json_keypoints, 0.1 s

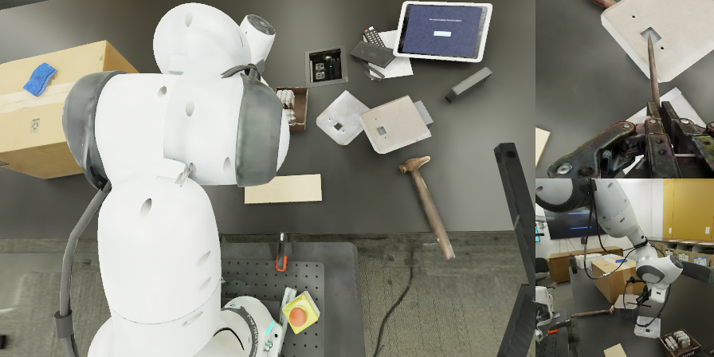R 581 125 174, -18 57 -80, 95 31 0, 10. Camera 147 -203 954, 28 20 -94, 3 -98 -20
{"arm": {"points": [603.2, 56.8, 270.5, 567.2, 120.1, 173.9, 595.6, 129.4, 174.0]}}

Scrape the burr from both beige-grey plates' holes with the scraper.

{"arm": {"points": [603.7, 60.5, 271.1, 573.2, 122.1, 172.2, 592.2, 128.2, 172.2]}}
